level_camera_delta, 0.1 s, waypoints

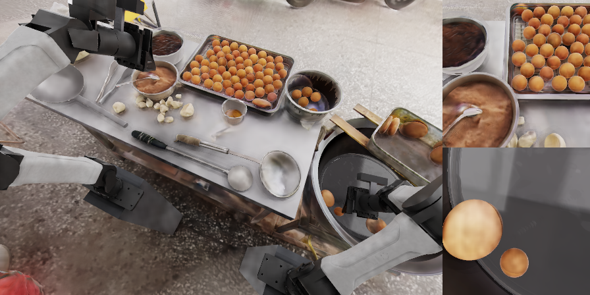R 519 839 130, 4 97 22, 97 1 -24, 56. L -219 422 481, 29 67 68, 92 1 -40, 42. Camera 946, 0 89 45, 100 0 0

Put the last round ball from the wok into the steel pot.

R500509505498490500499 L500499500500500500499
